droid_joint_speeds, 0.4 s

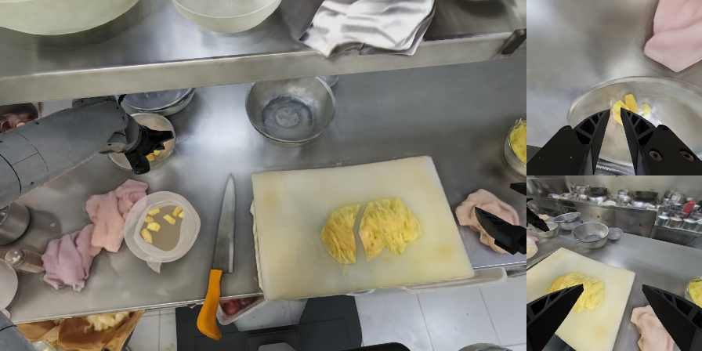R joints 11 56 -7 -129 55 31 49, 259 -411 227, 75 32 -58, 40 -92 1, 89. L joints 161 51 -128 -80 29 -28 -23, 551 256 48, 33 -9 -94, -8 99 -12, 27. Camera 110 29 773, 42 -5 -91, -12 -99 0

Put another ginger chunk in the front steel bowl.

[0.00, 0.00, 0.00, 0.00, 0.00, 0.00, 0.00, 0.01, -0.30, -0.17, 0.04, -0.28, -0.07, -0.08, -0.16, 0.71]
